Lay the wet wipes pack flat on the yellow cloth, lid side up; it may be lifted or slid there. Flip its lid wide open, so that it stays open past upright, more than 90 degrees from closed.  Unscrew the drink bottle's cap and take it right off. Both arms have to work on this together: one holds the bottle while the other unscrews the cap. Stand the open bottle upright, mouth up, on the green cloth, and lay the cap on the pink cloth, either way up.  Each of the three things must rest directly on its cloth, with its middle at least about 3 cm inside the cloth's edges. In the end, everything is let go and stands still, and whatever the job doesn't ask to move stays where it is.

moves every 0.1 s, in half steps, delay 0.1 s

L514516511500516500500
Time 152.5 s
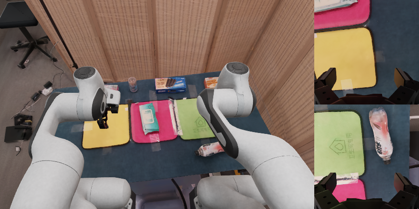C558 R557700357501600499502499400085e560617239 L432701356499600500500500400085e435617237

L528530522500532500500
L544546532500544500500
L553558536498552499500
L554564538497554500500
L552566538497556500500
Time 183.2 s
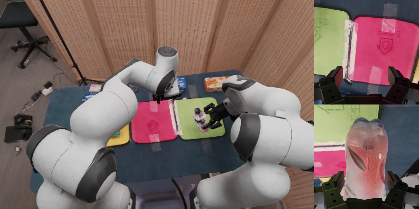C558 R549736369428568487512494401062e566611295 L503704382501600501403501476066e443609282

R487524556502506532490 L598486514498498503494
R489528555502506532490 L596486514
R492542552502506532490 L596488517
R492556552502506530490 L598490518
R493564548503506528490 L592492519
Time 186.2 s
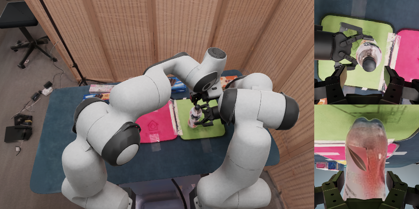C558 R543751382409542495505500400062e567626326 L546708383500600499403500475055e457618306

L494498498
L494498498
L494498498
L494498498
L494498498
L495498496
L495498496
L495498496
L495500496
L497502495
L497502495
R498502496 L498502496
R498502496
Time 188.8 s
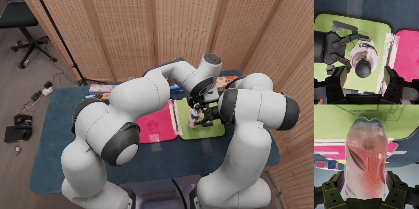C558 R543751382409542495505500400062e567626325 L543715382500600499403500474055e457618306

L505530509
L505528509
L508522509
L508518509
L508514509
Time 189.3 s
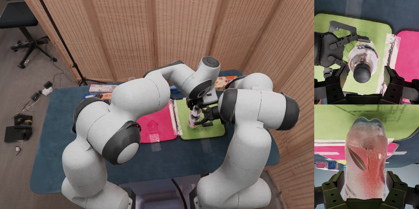C558 R543751382409542495505500400062e567626325 L543718382500600499403500474055e457619306

L508512509
L508512509503502500460
L507512511503502500460
L507510508502502501460
L506508505500502500460
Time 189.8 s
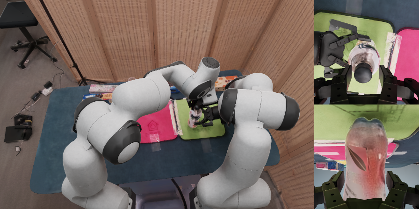C558 R543751382410542495505500400062e567626325 L543720382500600500403500475037e457619307

L505504504500500500468
L503500502500500500474
L503500502500500500474
L503500502500500500474
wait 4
L502500501498454499490
L500500500498408499490
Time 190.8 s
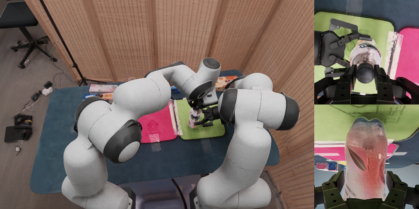C558 R543751382410543495505500400062e567626325 L544720383500600500404500474026e458619307

L500498500498370499490
L500498500498354499490
L498496499498346499490
R498496499 L497496498498342499490
R497496498 L495496496497342498490
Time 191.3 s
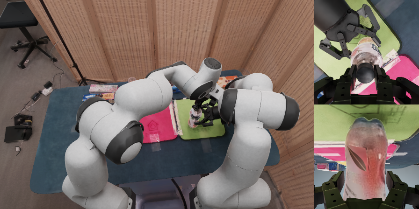C558 R543751382410543496505500400062e567626325 L544720383499600501451501413026e459620307

R497496498 L495494496497340498490
R497496498 L495494496497340498490
R497496498 L495496493497340498490
R497496498 L495498493497340498490
R497496498 L495502493498338496490
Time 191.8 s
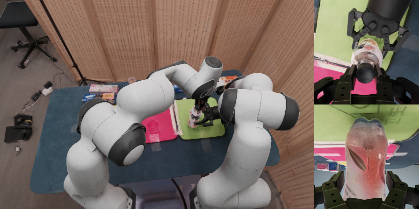C558 R543752382410543496505500400062e567626325 L544719384499600501546502411026e460619306

R497496498 L493502492497386498490
R497496498 L495502491497430498490
R497496498 L495502491497466498490
R497496498 L495502491497482498490
R497496498 L495504491497488498490
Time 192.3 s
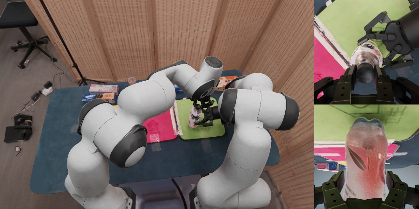C558 R543751382410543496505500400062e567626325 L544719384498600502586502449026e461619305

L496504492497492498490
L496504492497494498490
L496504492495494496490
L495496491495494496490
L495486491497494498490
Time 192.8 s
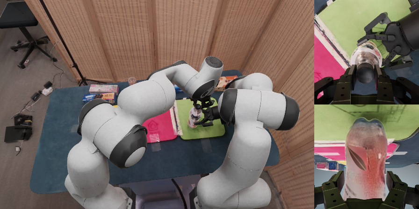C558 R543751382410542496505500400062e567626325 L544718384499600502587502451026e461619305

L495470493497494498490
L495454493497494498490
R504504501 L495442493497496498490
R507510501 L493432492497496498490
R508514499 L469434494498496496490
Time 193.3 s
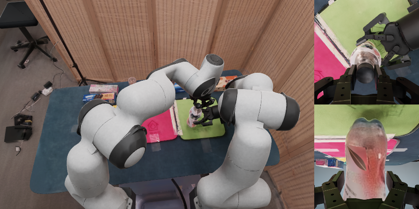C558 R542749382409540495506500400062e567625325 L544715384498600501587502451026e461619304

R510516497 L444442494498496496490
R508516499 L413458490
R510514500 L391474483494498498490
R507512501 L388484478494500498490
R506510502 L387502472494500498490
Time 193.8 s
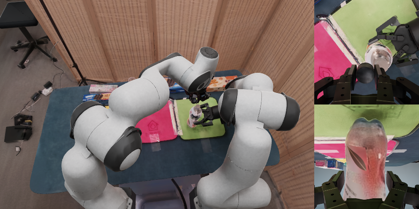C558 R542750382409542495506500400062e567625325 L536709387498600502588503453026e457617301

R503506502 L393516471495500496490
R502504501 L405524471498502493490
L415542472498502493490
L423554472499500492490
L429562474499500492490
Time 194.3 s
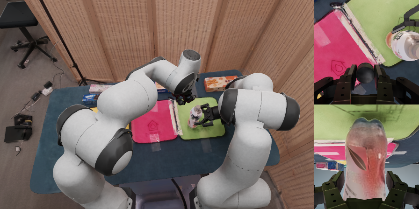C558 R543751382410542495505500400062e567626325 L520715388496600501588504453026e452614298

L430568476499500492490
L432568477498500493490
L430568478498500493490
L434570481498500493490
L436572485499500492490
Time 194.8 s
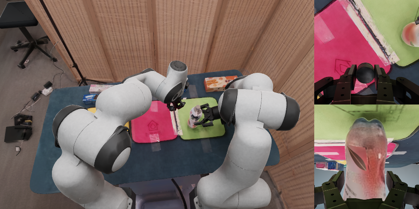C558 R543751382410542495505500400062e567626325 L508729387497600500588503453026e450614298

L436574488499500492490
L436576488499500494490
L437578489499498494490
L440574489
L446578491
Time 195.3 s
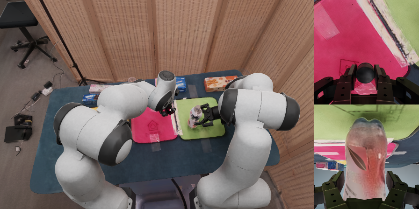C558 R543751382410542495505500400062e567626325 L498745386497600500588502453026e450615303

L451578492
L459568493
L468562492
L475552493
L479542494
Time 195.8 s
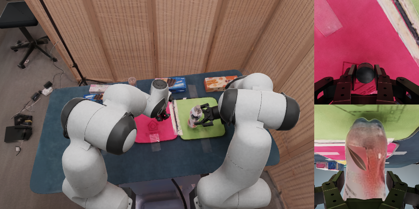C558 R543751382410542495505500400062e567626325 L492759386498600499588501453026e452619310

L481532495
L482524496
L482518496
L482514496
L484512498
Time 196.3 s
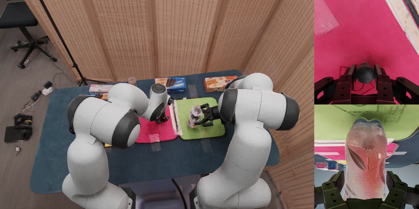C558 R543751382410542495505500400062e567626325 L491766386498600499588501453026e454622314

L484510498
L484512498
L484508498
L486504499
L486498499
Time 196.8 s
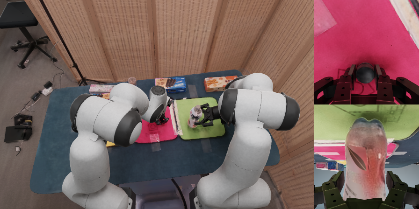C558 R543751382410542495505500400062e567626325 L491770385499600499588501453026e455623316

L486494499
L486494499
L486494499
L486494499
L486494499
L486494499
R500500500499500502523 L486494499501500498529
R500500500499500502523 L486494499501500498529
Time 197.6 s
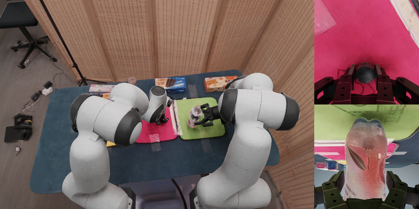C558 R543751382410542495505500400062e567626325 L491770385499600499588501453026e455623316

R500500500499500502523 L486494499501500498528
R500500500499500502516 L491494495500498497519
R500500500499500502507 L498492493500498497510
L506492492
L508492493
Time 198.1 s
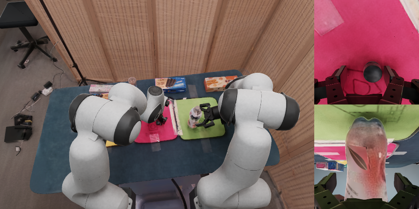C558 R543751382409542495505500400085e567626326 L488770386500600500588500453055e454623316

L508494493
L507496495
L504500498
hold
hold
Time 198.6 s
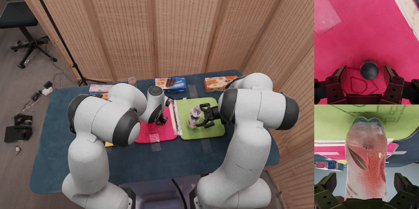C558 R543751382409542495505500400085e567626326 L489769385500600500588500453055e453622315

hold
R522488502 L500478500
R544478502 L500452500
R566468504 L500428500
R580462502 L498412496
R586446501 L497404495
R584434500 L496404492
R583416502 L495406491
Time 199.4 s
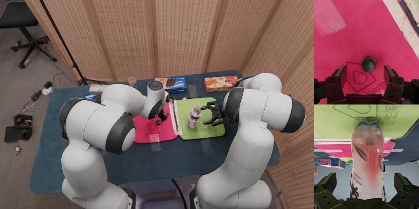C558 R555746383409541495505500400085e571626324 L489757387501600501588500453055e450618308

R581400500 L495410491
R557420499 L495436491
R531446496 L493462492
R508474493 L495484493
R496490492 L495498493
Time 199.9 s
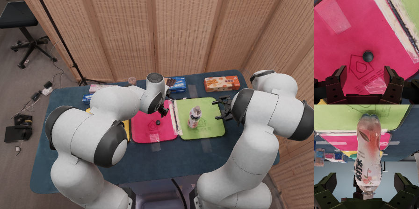C558 R567733385409541496504501400085e575623320 L489744386501600502588500453055e447613299

R495496491 L495504493
R493498492 L497502495
R495496493 L497500498
R494496495
R497496495
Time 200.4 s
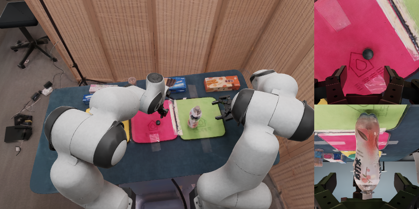C558 R567733384409541495505499400085e575623319 L489745385500600500588500453055e447613299

R500496497
R501496496 L500498503
L500498503
L500498503
L500498503
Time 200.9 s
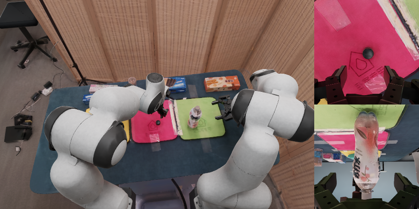C558 R567732383409541495505499400085e574622319 L489745385500600500588500453055e447613299

R499504502
R500504503
R500504503
R502504504
R502504504
R502504504
R500504503
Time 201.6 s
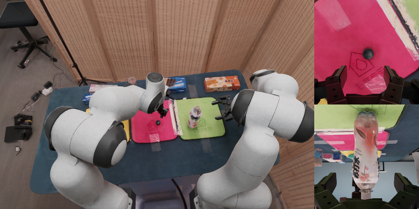C558 R566732383409542495505499400085e574622318 L489744385500600500588500453055e446613299

hold
hold
hold
hold
hold
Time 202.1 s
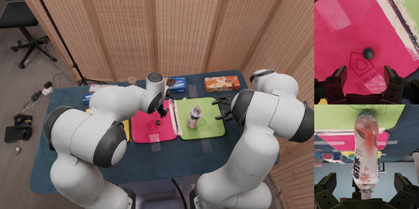C558 R567732383409542495505499400085e574622318 L489744385500600500588500453055e446613299

hold
hold
hold
hold
hold
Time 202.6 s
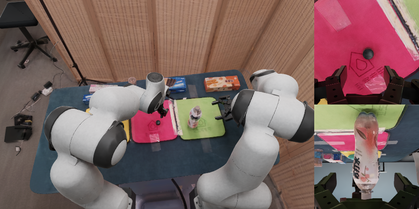C558 R567732383409542495505499400085e574622318 L489744385500600500588500453055e446613299

hold
hold
hold
hold
hold
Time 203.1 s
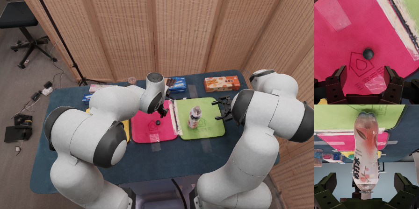C558 R566733383409542495505499400085e574622318 L489744385500600500588500453055e446613299

done
